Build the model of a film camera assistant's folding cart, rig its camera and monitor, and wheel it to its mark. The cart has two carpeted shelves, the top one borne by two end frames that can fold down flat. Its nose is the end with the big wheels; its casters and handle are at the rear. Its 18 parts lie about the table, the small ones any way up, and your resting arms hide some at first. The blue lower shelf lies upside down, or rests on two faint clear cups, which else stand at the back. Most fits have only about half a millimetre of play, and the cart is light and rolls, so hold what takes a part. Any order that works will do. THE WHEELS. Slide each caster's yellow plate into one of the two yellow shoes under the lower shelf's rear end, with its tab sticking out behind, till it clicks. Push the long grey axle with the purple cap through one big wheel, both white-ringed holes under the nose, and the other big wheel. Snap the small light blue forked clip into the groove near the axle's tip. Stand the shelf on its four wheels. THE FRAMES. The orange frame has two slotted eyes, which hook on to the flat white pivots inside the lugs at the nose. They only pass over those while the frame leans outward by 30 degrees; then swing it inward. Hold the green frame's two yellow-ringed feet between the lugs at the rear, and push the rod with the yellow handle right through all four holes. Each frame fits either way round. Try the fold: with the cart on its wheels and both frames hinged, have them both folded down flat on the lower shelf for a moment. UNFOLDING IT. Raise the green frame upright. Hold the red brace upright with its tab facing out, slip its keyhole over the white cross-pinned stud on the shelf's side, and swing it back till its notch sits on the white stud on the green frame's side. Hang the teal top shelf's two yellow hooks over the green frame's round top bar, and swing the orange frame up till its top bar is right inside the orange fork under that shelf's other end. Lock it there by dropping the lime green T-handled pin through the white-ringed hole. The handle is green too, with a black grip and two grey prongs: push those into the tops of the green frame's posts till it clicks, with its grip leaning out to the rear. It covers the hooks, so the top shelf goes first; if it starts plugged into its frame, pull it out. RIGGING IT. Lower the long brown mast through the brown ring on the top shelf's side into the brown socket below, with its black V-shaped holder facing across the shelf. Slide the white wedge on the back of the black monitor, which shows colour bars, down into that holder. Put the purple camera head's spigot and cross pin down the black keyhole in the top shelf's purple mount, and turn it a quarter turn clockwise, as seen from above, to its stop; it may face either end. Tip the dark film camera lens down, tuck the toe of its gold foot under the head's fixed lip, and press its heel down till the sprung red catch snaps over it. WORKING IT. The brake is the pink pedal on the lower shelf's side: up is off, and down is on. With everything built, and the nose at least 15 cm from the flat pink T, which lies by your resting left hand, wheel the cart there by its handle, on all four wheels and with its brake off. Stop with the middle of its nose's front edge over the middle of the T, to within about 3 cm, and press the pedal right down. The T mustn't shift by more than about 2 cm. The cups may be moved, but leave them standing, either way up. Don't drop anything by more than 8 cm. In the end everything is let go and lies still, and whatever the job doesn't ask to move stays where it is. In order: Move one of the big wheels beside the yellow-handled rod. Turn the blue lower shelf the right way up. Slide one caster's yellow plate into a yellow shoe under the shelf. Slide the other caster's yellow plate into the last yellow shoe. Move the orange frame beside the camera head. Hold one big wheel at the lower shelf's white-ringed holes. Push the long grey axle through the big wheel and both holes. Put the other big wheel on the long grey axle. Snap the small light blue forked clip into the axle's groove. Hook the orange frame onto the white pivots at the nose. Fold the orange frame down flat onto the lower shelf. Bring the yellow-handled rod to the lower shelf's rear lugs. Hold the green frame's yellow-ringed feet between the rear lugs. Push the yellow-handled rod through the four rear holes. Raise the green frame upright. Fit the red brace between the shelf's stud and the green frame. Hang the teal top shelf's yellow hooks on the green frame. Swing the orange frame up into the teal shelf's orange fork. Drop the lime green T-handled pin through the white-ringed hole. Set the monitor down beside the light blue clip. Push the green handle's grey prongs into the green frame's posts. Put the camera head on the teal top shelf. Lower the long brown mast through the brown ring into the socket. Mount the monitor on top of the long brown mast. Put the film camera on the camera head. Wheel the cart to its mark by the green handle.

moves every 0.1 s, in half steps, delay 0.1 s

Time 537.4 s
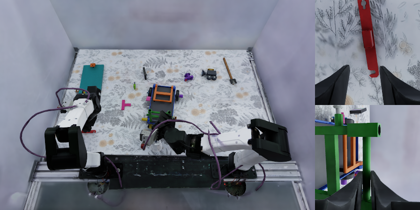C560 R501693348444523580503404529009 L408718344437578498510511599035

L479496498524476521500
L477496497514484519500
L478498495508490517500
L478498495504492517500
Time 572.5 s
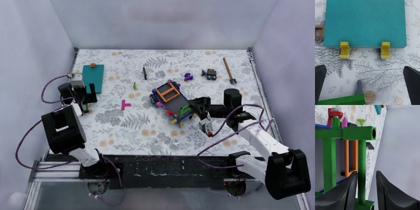C560 R533692357405525518480406528023 L405717395495550586600501506091

R508512508498506495500 L503502497
R508512508498506495500 L501502498
R508510508498506495500
R508510508498506495500
R506510507498506495500
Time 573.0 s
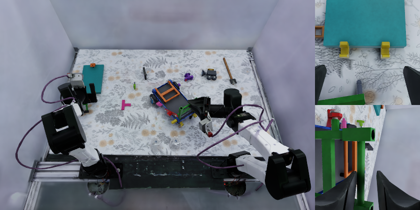C560 R534692357405526518479406528023 L405717395495550586600500506091

R505506504
R503504503
hold
hold
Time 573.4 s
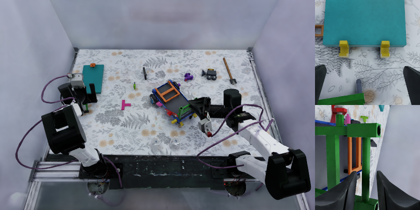C560 R534694358406528520478407530023 L405717395495551586600500506091

hold
R500496500
R500496500
R500496500
R498496499
R498496499
R500496500
R504492495 L500512511
R511490490 L498524519
R511490490 L498522519
R513490484 L493522525
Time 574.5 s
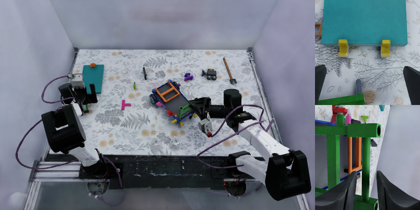C560 R535693357406529520478407529023 L405721395496553585600499506091

R514492482 L493508532506498502500
R515494480 L493506536507498503500
R513492480 L493502536507498503500
R509494484 L491494531509498504500
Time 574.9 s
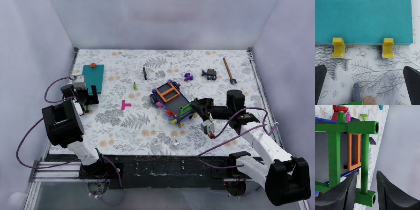C560 R537691355407529521478407528023 L405726396496554584600498505091

R509496484 L489490530511496505500
R509496484 L489492530509498504500
R512494483 L491496531508498506500
R512492481 L493500532507498505500
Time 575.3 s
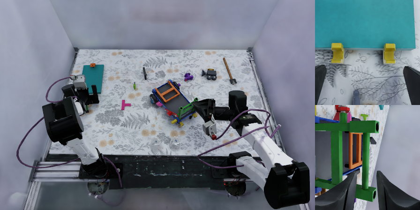C560 R539691354407529521478407529023 L404727398496553584600499506091

R509492484 L493494527507498505500
R504496486497496503500 L492490525507498503500
R500500489497496503500 L490484522507498503500
R499500493 L491486520507498503500
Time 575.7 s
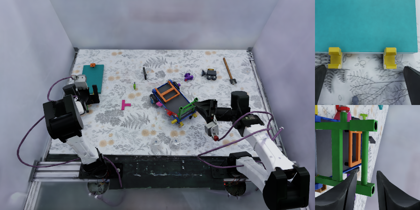C560 R540690352407529521477407529023 L405728399496553584600499506091

R501500494 L492488518507498503500
R500498496 L493488517507498503500
R500500496 L494490515506498502500
L495490511
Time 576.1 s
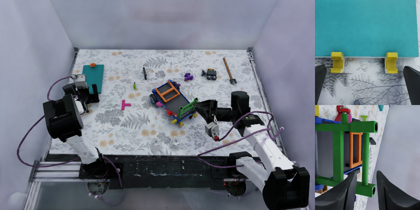C560 R540690352406528520478407529023 L404727401495552586600500506091

L497494507
hold
L501504498
L502504496
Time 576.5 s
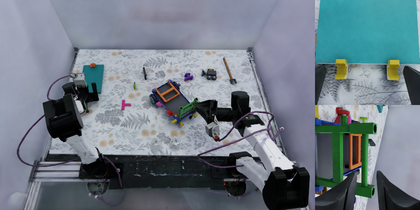C560 R540690352406528519478407529023 L403726402494550586600500506091

L503502497
L503502497
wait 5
L499502497500500500460
L499502497500500500460
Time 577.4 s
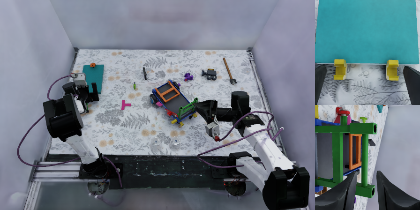C560 R540690352406528519478407529023 L404726402494550586600500506081

L499502497500500500460
L499502497500500500460
L501502498500500500460
L499502497500500500460
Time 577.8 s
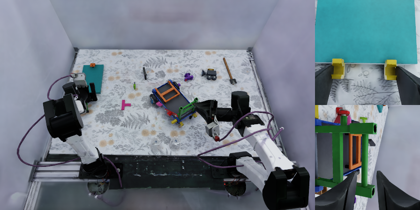C560 R540690352406528519478407529023 L404726402494550586600500506071

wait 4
L503490499
L503476499
L501464498
L501452498
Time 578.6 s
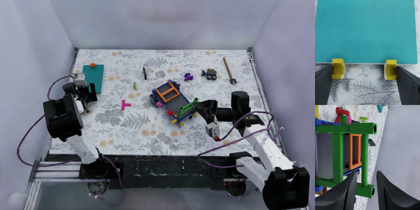C560 R540690352406528519478407529023 L404726402494551586600500506071

L499456502
L499460508
L494464513
L494466515
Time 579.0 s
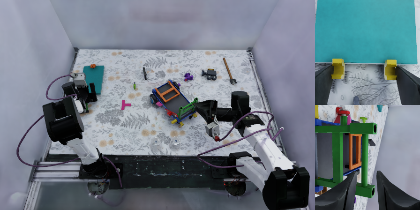C560 R540690352406528519478407529023 L404724400495553585600499506071

L494466515506500502490
L494466515506500502490
L494468515506500502490
L494472513507500503490
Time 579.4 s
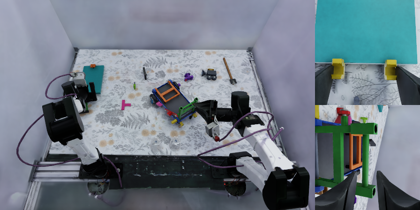C560 R540690352406528519478407529023 L404723400495553584600499506071

L495478511507500503490
L497488507
L498494506
L498494506
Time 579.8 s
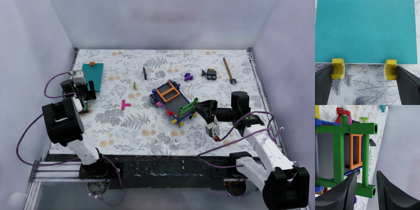C560 R540690352406528519478407529023 L404721401495552585600500506071

L498494506
L498494506
L498496504
L498496504
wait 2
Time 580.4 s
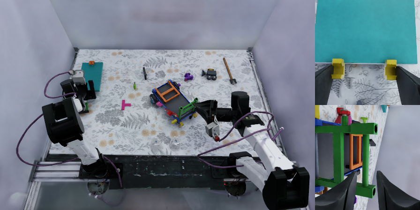C560 R540690352406528519478407529023 L404720402494550586600500506071

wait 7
R500480504496502500500 L505486498
R499460508491504500500 L510468498
R498432519480512502500 L524444495496500494490
R495406531471518503500 L536426492497502488490
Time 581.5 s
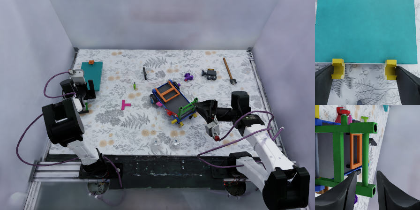C560 R540687353406528520479408532023 L404717402494550586600500507071

R495418537459526504500 L557430485492506473490
R491442535448528504500 L572450475488508458490
R489474535443532506500 L585476465482510446490
R490484537440534507500 L596490459479514438490
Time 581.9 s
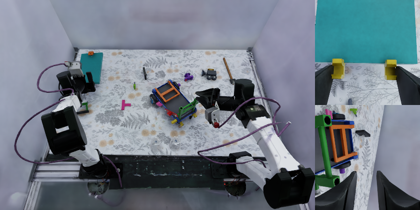C560 R539676359409530527485414548023 L410703402500548588599490505071

R490488537445536511500 L602488457478516436490
R488480538451538513500 L603478459480516435490
R485478539454538515540 L602468461484516436490
R481476544457538518540 L604464462484516436490
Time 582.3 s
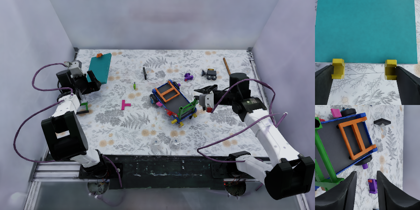C560 R538679363413536532498431573034 L421699398518550585593465502071

R479474548461538520533 L604464462485518435490
R478474547464540524506 L602462461485518435490
R473470547466540524500 L602462461485518435490
R470466548468540528500 L602460461485518435490
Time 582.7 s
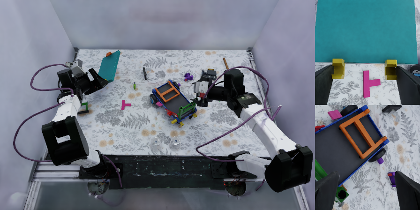C560 R535681368417539539517450585067 L432693395535545582581441498071

R468464549469540530500 L603462459485518435490
R468464549471540531500 L600466456483518434490
R464460548474538535500 L598470455482518436490
R461458549475538537500 L595470456482518436490
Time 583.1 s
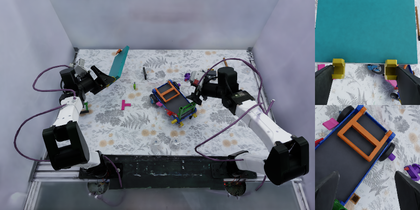C560 R532683373421540546537471588067 L445685391551536578562422496071

R460454548476538540500 L594468458484518436490
R457454549476538540500 L592466459486518437490
R453450547477538542500 L589462460486518437490
R453448547479538543500 L586458463488516438490
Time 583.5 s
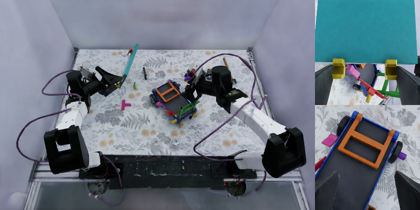C560 R527685378424538553555493583067 L457680387564524573538407497071

R452446547482536547500 L580456465489516441490
R452444547484536547500 L576456465490514443490
R450442546483536549500 L560462472490512452490
R448442545485534550500 L546470479491508461490
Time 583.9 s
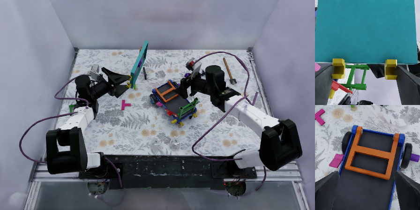C560 R522685382428535560568515572067 L469674383573508568512401499071

R448440545484534552500 L524484489491504474490
R448436545485532555500 L509500493492500483490
R448432545487532555500 L501514498491498492490
R447430542488532558500 L501524498491498496490
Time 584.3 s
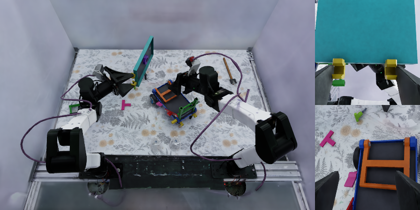C560 R516686386432532566573539557067 L472669381576500566502400497071

R445428542488530558500 L500528500490498498490
R446428540490530559500 L500528500490498498490
R448426541489528561500 L500526500490498498490
R448424539491528561500 L501520503492498499490
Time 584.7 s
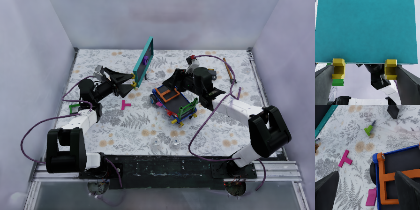C560 R510686389436527572570560540067 L472671381575501566501400500071

R451422538490526563500 L500512504
R450420535492526564500 L501506503
R453420534492526564500
R453420532494524565500
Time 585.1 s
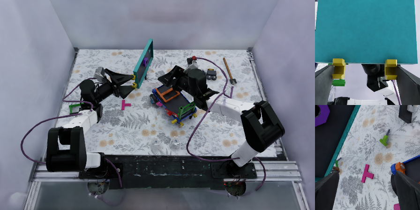C560 R505684393440521577558578523067 L472672381575502566501400502071

R454420530494524565500
R457420529493522567500
R459420528493522567500
R463420525496520564500
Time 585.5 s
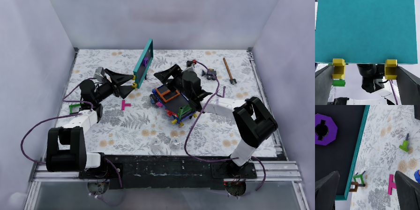C560 R500683396444516581539592509067 L472672381575502566501400502071

R471424522500516555500
R472424519503514549500
R475426518504512547500
R473426517502512546500
